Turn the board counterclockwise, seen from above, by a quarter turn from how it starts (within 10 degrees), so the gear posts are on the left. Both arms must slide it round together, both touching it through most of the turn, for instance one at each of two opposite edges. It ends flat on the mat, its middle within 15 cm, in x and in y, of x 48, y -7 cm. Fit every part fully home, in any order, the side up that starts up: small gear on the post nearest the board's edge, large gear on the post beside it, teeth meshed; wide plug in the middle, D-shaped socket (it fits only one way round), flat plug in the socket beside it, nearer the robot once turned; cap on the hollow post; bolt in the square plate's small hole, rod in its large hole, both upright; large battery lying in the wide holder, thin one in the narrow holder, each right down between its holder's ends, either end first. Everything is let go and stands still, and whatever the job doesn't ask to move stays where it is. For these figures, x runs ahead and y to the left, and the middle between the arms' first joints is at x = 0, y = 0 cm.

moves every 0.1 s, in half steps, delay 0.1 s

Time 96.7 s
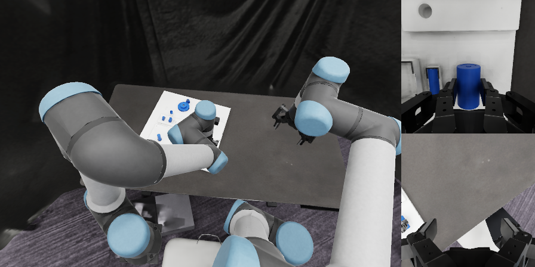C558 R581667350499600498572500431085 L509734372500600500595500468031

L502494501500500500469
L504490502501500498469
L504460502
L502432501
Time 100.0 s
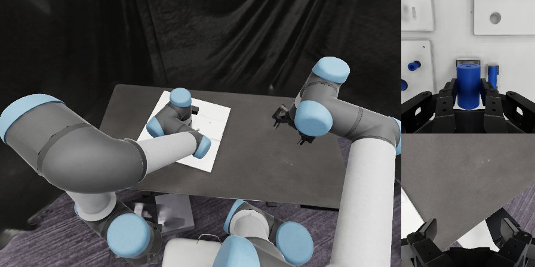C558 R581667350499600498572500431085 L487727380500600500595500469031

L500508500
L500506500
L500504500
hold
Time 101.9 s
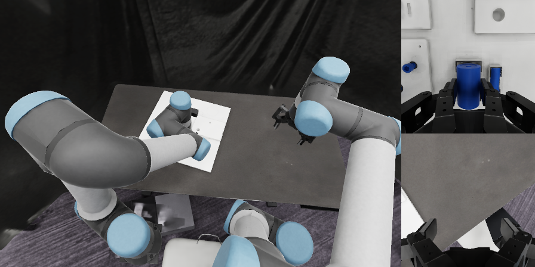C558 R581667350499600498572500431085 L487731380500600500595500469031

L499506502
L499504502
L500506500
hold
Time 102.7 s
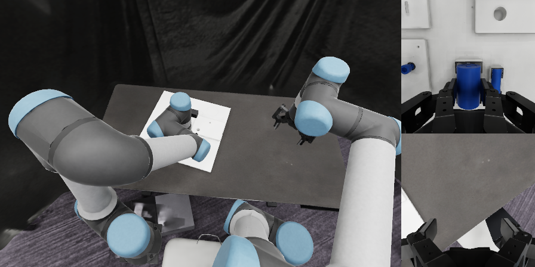C558 R581667350499600498572500431085 L487733380500600500595500469031

L501502503
hold
L501502503
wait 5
L500500500500500500519
L500500500500500500519
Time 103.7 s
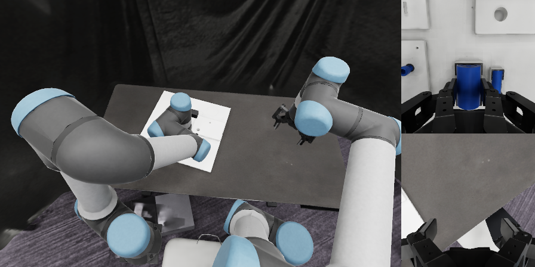C558 R581667350499600498572500431085 L487733380500600500595500469031

L500498500500500500519
L500498500500500500512
L504486502
L506476506503500499500
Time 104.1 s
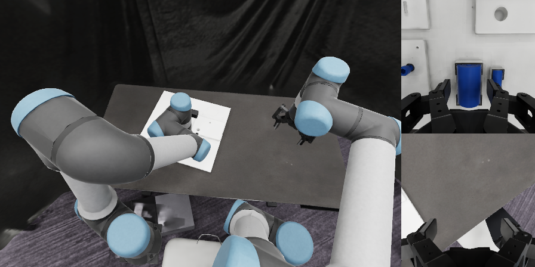C558 R581667350499600498572500431085 L487733380500600500595500469050

L504462505501500498536
L502458501501500498536
L501470498500500500534
L501486498500500500522
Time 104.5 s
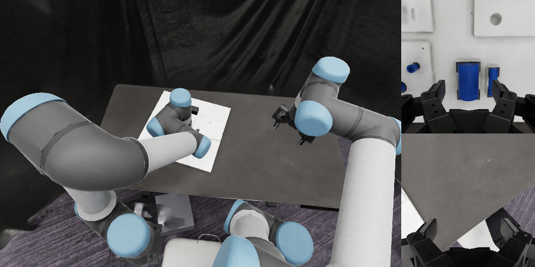C558 R581667350499600498572500431085 L487726380500600500595500469075

L502498501500500500510
hold
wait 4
L500498504500504500500
L501496510500508500500
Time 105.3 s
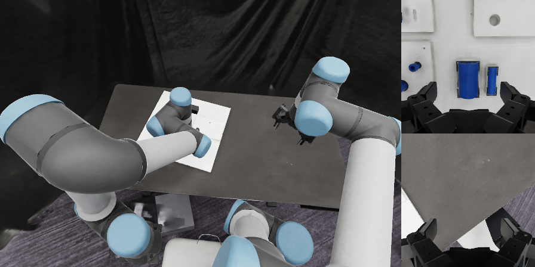C558 R581667350499600498572500431085 L487726381500600500595500469085

L502496517500514500500
L502496522499518502500
L501496528499522502500
L501496532499526502500
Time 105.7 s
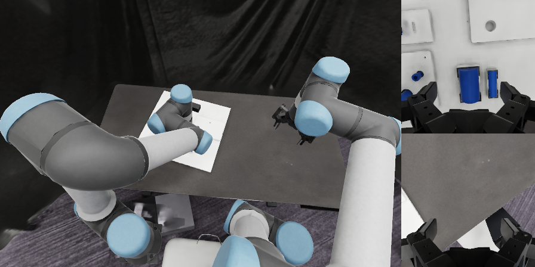C558 R581667350499600498572500431085 L488725385500600500591500459085

L501496537499530502500
L501496541499534502500
L500496546498536504500
L498496549498540504500
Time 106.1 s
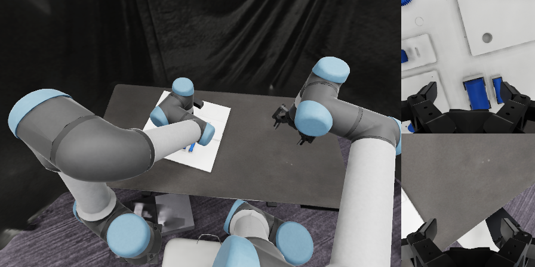C558 R581667350499600498572500431085 L488724391499600500582501443085

L497494553498542504500
L496494554499546502500
L494496558498546504500
L493498560498548504500
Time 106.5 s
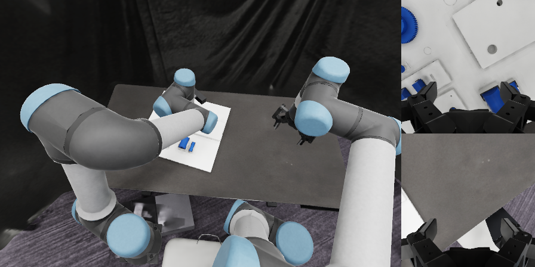C558 R581667350499600498572500431085 L488722402498600500561501420085

L490496561496550503500
L489496562496552503500
L486498563496554503500
L485500565495554504500
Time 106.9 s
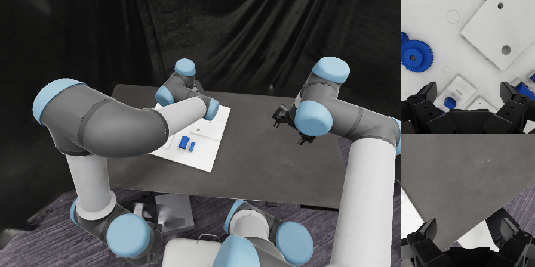C558 R581667350499600498572500431085 L487721414496600499531501405085

L484500564494554503500
L482500563494554503500
L478500561495554502500
L477502560495554502500
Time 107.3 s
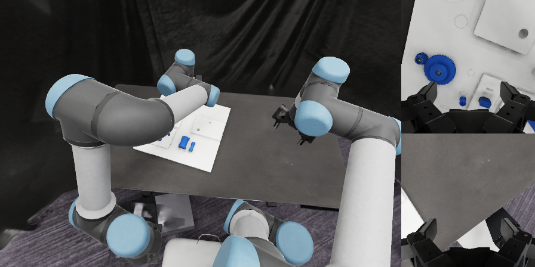C558 R581667350499600498572500431085 L484720425494600498497498400085

L477502560495554502500
L475504559495552502500
L474504556495552502500
L473506554493550501500
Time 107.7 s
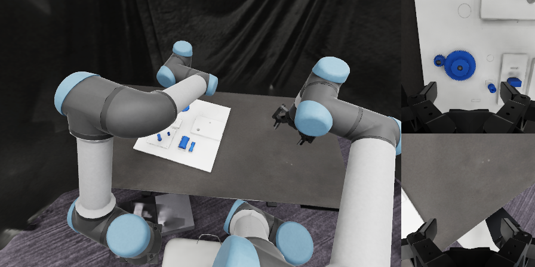C558 R581667350499600498572500431085 L480720436492600497464495407085

L472506551493548501500
L472506548493546501500
L472506544495544502500
L474508540495542502500
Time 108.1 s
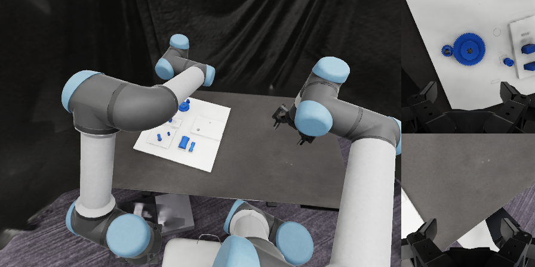C558 R581667350499600498572500431085 L476720446491600496437491423085

L473508538495538502500
L474508536493536501500
L474508531494532499500
L479508527496530500500
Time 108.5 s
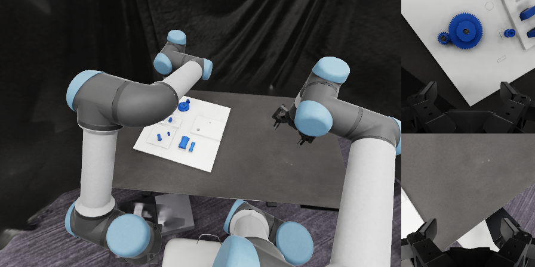C558 R581667350499600498572500431085 L472721452490599495421489440085

L480508524496526500500
L483506518496522500500
L485506515496516500500
L488506509497512501500
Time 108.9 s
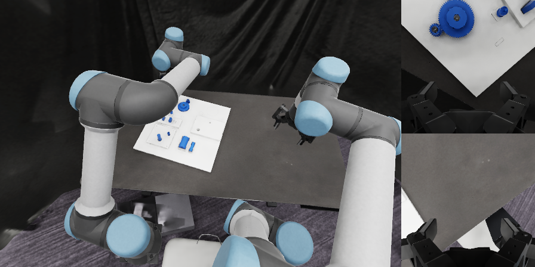C558 R581667350499600498572500431085 L469721456489599494413488452085

L492506507499506502500
L495506502
L497506501
L498506499
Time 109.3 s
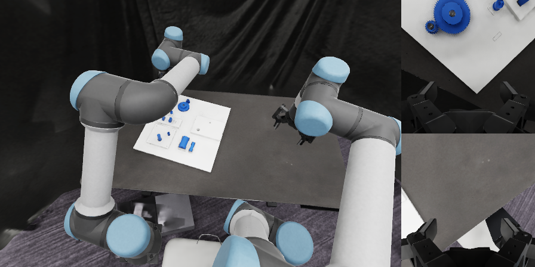C558 R581667350499600498572500431085 L468721457489599495412487454085

L498506499
L498506499
L498504499
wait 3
R499502506
R494512524501496498500
R484524551503492495500
R468538576503486490500
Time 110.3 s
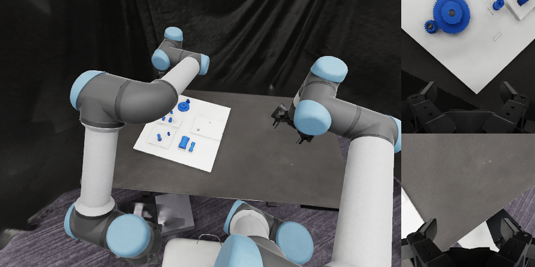C558 R580669354500600499573499432085 L468722457489599494412487454085

R449554595504484488500
R428568609507482488500
R401582617511480488500
R372596615512478486500
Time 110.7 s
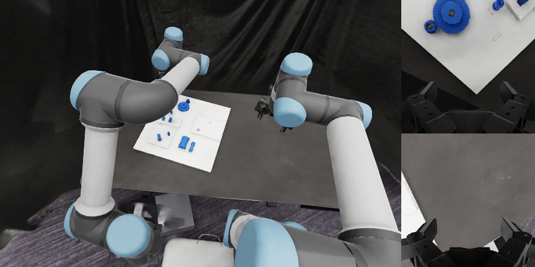C558 R568680373508600504580496441085 L468722457489599494412487454085

R345608603514476487500
R323616584516476488500
R307620562518476492500
R301624536517478493500
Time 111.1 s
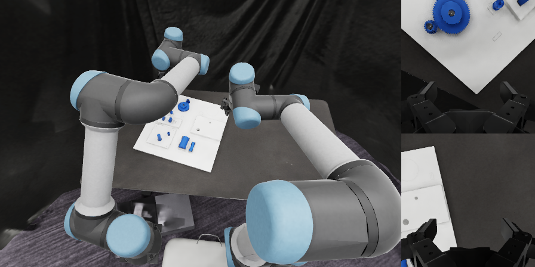C558 R537700390514598516588495453085 L468722457489599494412487454085

R304622510516478495500
R318616488515480497500
R337602473516482500500
R368584467512486502500
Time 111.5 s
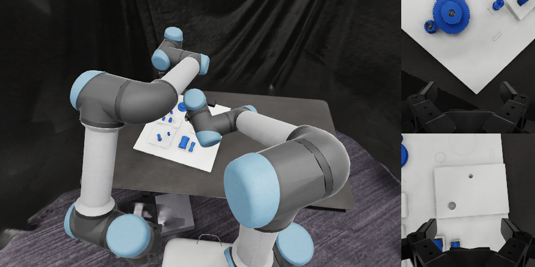C558 R502721390513595528594498465085 L468722457489599494412487454085

R400566466509490500500
R441542475504494500500
R474520488
R495504497
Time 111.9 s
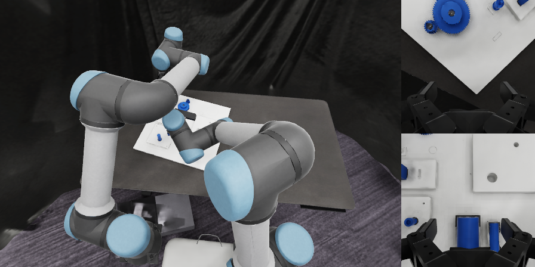C558 R489730385511594533595500469085 L468722457489599494412487454085

hold
hold
hold
R502504501500500500463 L498512499
R502504501500500500463 L496524498
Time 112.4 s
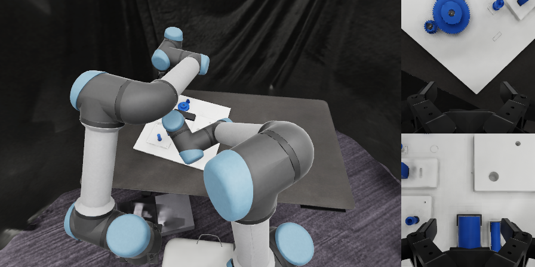C558 R489730385511594533595500469083 L468722457489599494412487454085

R502504501498500499465 L496522498
R501506498498500499480 L498520499
R501508498498500499494 L500524500
R501508498 L500532500
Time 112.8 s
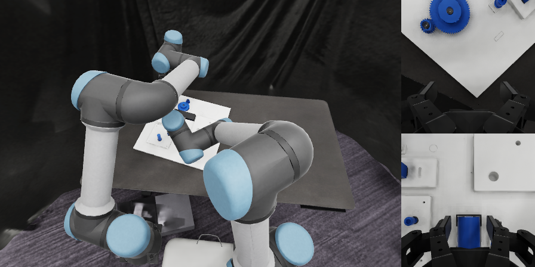C558 R489731385511594532595499469048 L467727457489599494412487454085

R501506498 L500520500
R501508498 L500518500
R501510498 L500520500
R501512498 L500526500
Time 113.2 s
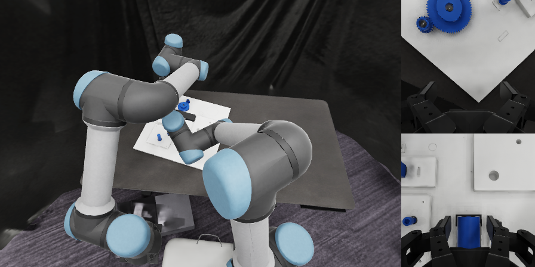C558 R489732385511594532595499469048 L467731457489599494412487454085

R501508498 L500518500
R501508498 L500516500
R501510498 L500516500
R501510498 L501518498
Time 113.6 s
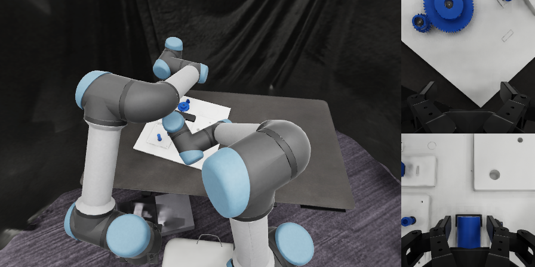C558 R489733385511594532595499469048 L467734457489599494412487454085

R501510498 L500516500
R501508498 L500514500
R501510498 L500512500
R501510498 L500510500
